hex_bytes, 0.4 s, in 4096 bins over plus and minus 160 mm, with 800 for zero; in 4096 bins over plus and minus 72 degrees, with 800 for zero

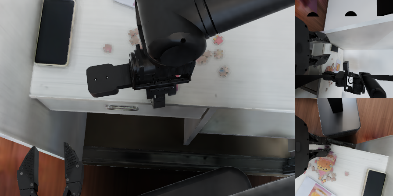R 19 783 209, 0 100 1, -16 -1 99, 14. L -171 655 69, -14 26 95, 99 2 14, 50. Camera 797, 0 97 25, 100 0 0

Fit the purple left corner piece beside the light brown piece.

8017F87658017F3803E7E800800800800800800895
